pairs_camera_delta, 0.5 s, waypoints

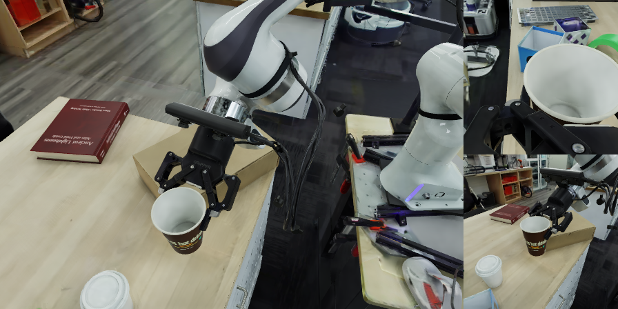R -87 111 513, -38 91 -19, -90 -32 29, 81. Camera 640, 0 -69 -73

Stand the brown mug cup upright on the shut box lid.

position x=+13 y=-152 z=+145 rotation rx=-1.2 ry=-2.0 rz=-2.3
